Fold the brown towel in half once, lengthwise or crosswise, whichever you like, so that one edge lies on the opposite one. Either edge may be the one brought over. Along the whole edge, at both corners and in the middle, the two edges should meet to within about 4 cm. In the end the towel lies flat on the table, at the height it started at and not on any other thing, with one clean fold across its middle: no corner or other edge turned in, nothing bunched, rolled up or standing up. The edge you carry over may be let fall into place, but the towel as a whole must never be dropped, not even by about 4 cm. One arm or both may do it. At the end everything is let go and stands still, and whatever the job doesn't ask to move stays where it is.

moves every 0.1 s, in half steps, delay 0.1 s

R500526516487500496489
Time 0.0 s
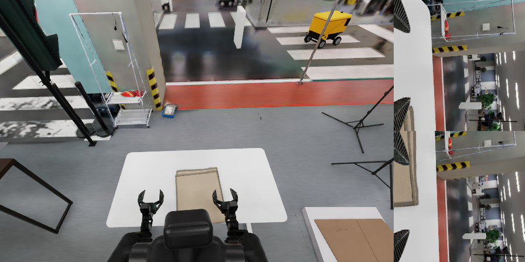C547 R534773383489513599599508510094e545749236 L420772382495511599600506504093e429748233

R502552532473500493489
R501550540471500492480e548526556
R501548542473498491485e559526567
R497546539474496489480
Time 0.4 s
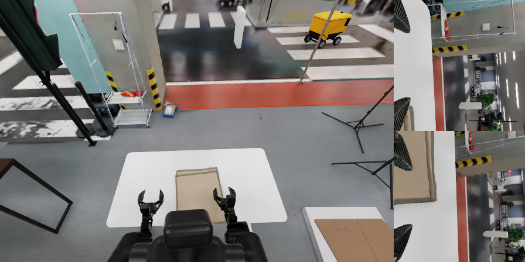C547 R535786390490535593599505509075e549752244 L420772382495511599600506504093e429748233

R500538534477498493486
R500528528483498494491e534512558
R502514518492500497500e545502536
R502516512492498497488
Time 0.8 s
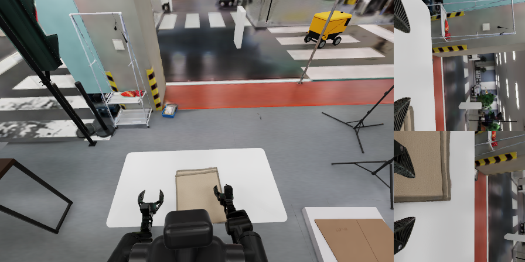C547 R535792395491547588600503509062e554755255 L420772382495511599600506504093e429748233

R499522510490498497489
R500516514492500497491
R500514512494500497500e534498532
R497512510494500499500e540496531
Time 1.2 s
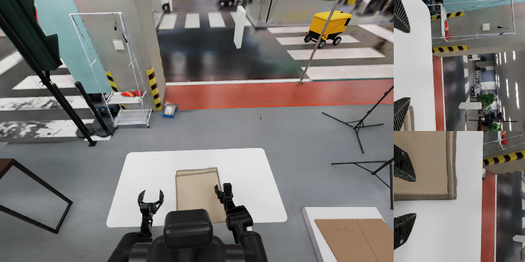C547 R534796397491553585600502509051e558756260 L420772382495511599600506504093e429748233

R503512508493498495500
R499512508494500497500
R501512508494500499500
R499508506e523496519
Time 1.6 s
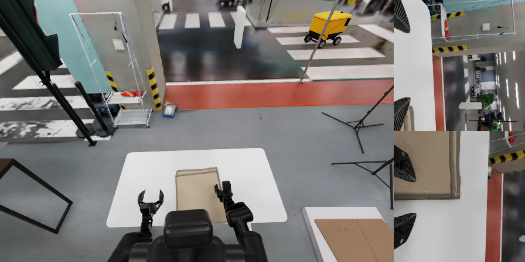C547 R535799399492557582600500509051e562755265 L420772382495511599600506504093e429748233

Re522496511
hold
hold
hold
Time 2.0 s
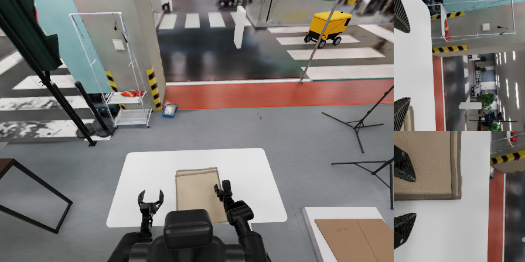C547 R535799399492557582600500509051e564755266 L420772382495511599600506504093e429748233

hold
R499518496
R497536490
R496540488
R499530492e518494502
R500514498500498500460e519494506
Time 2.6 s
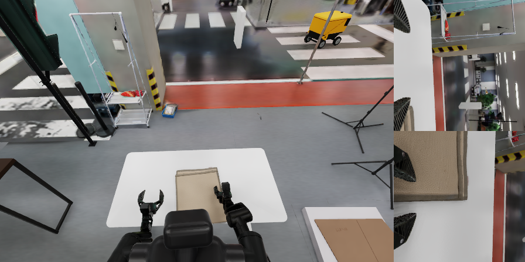C547 R534805398492557582600501509051e564755266 L420772382495511599600506504093e429748233

R502506500500498498460
R500502500500500498460
R502504498498500498477
R499504496498500500491
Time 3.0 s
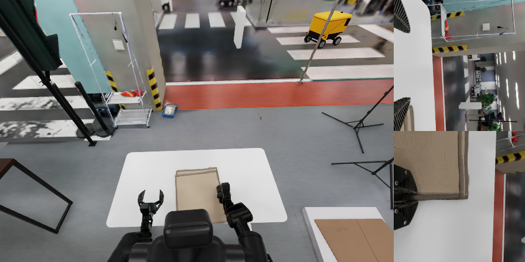C547 R535805398492557582600500510010e566754266 L420772382495511599600506504093e429748233

R499504496498500500492
R500502498500500500492
R500502498500500500492
R496458497
R492412497
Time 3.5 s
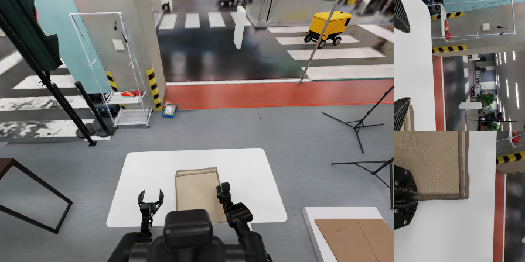C547 R534802397492559581599500510010e566754266 L420772382495511599600506504093e429748233

R493424507
R500462512
R503494504
R501494504
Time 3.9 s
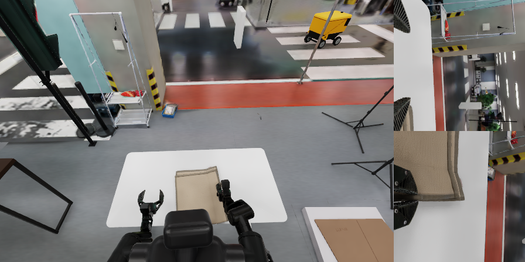C547 R533795397492558581599500510010e566754267 L420772382495511599600506504093e429748233

R501494504
R501494504
R501494504
R501494504
R500496502
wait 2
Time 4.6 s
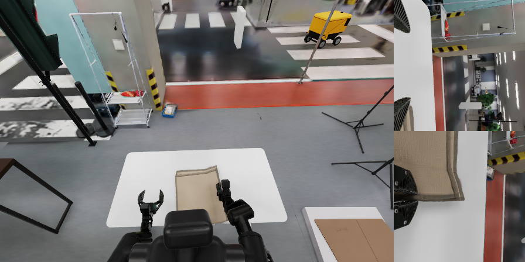C547 R533794398492557582599500510010e566755267 L420772382495511599600506504093e429748233

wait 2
R486462498
R469422498
R450400501
R443406499503500504492
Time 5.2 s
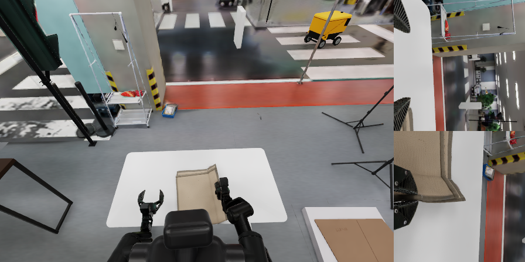C547 R528783397493558581600499509010e562756271 L420772382495511599600506504093e429748233

R429418497501498506492e460508546
R421424496501498506492e456504548
R425442496501498506492
R425458496501498506492
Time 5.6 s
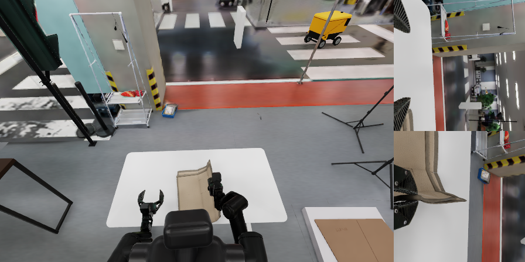C547 R514768396491557581600503509010e552757278 L420772382495511599600506504093e429748233

R433470495501498504492
R429476493501498506492e474498520
R426482492e483498520
R430490491498498502492
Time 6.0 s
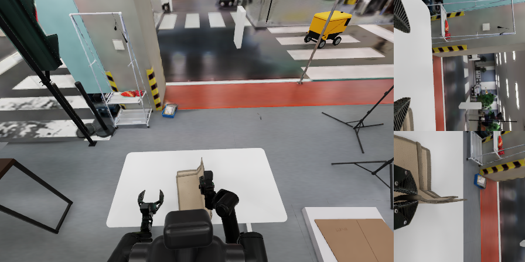C547 R501763395490557582599506509010e544757282 L420772382495511599600506504093e429748233

R424498492
R422508492499498504492
R424514490499496504492
R428522489499496504492
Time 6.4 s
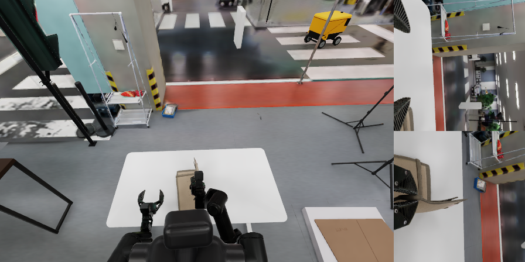C547 R487763393487557581599509509010e541756285 L420772382495511599600506504093e429748233

R428528489
R432530489498498502492e502498514
R434536490e506498513
R440546492500498502492
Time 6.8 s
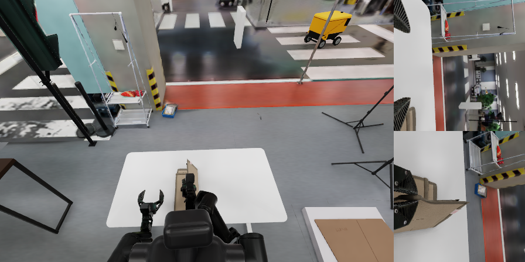C547 R472769392485556581599513509010e539756287 L420772382495511599600506504093e429748233

R444548489
R448554489496498503492
R448560489e508496517
R455558492498498502492e511496521
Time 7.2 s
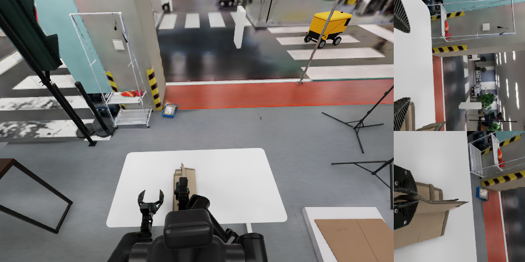C547 R462777391484556581598516509010e538756288 L420772382495511599600506504093e429748233

R467560492
R473558493500498500492
R477552493
R483546492498498500492e513496521
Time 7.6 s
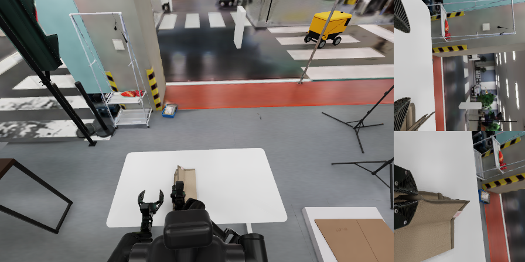C547 R457788391483556581598517509010e539755290 L420772382495511599600506504093e429748233

R487534494e520494530
R498526498
R497524496
R498524498
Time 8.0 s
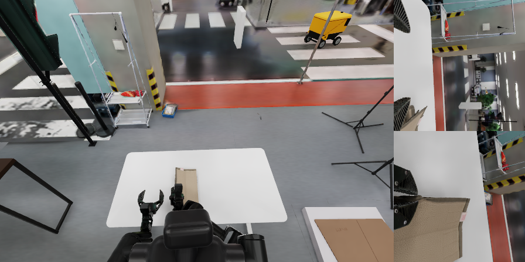C547 R455793390482556581598518510010e540754293 L420772382495511599600506504093e429748233

R498522498e513492524
R496518497e516492530
R498518500
R498518498
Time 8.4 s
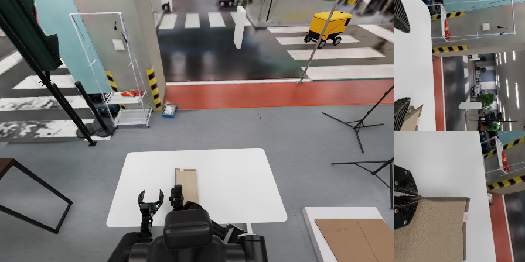C547 R454796390482556581598518510010e541754296 L420772382495511599600506504093e429748233

R499514496
R499506496e505496509
R499504496e506496511
R502504500
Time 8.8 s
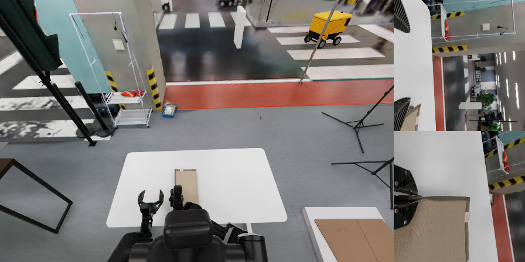C547 R453797390482556581598518510010e542753297 L420772382495511599600506504093e429748233

R502506500
R502504500
hold
R502500500500500500527
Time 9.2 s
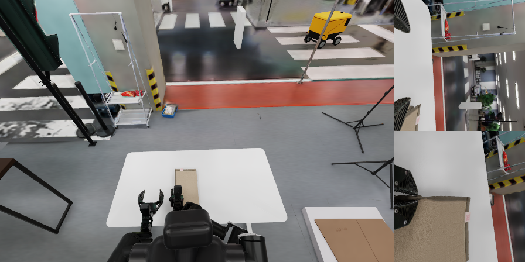C547 R454797390482556581598517510010e542753297 L420772382495511599600506504093e429748233

R500498500500500500527
R502480498500500500537
R504462497500500500524e517490524
R516428496500500502524e534488532
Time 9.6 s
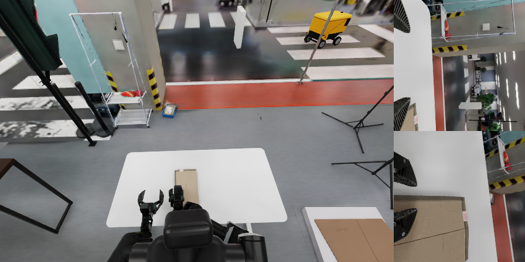C547 R454794389482557580598517509046e544753299 L420772382495511599600506504093e429748233

R529402492502498500515
R535388489502498502519
R541388491502500502513
R526432495502500502508
